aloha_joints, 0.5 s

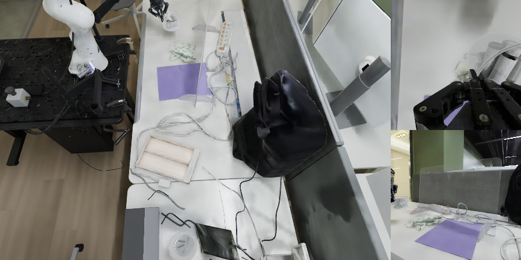R joints 57 7 -19 -142 -28 147 136, 401 260 159, 20 -22 -96, 95 29 13, 5. Camera 522 -1002 1092, 3 46 -89, 100 -6 1
[1.000, 0.118, -0.335, -2.474, -0.497, 2.561, 2.374, 0.06]

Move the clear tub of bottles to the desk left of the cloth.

[1.033, 0.420, -0.259, -2.302, -0.414, 2.629, 2.452, 0.00]
